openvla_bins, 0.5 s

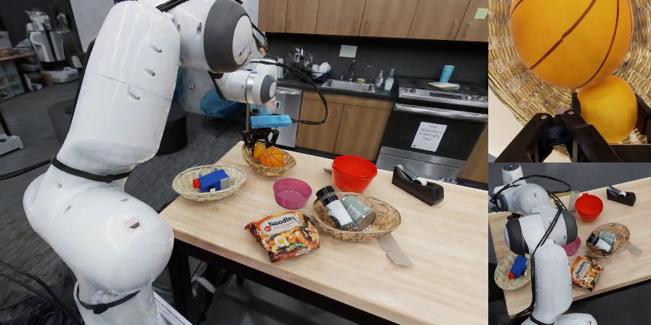R 59 -36 986, -3 88 48, -98 7 -19, 51. Camera 497, 2 -87 -49

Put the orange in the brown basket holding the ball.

128 128 128 128 128 128 196
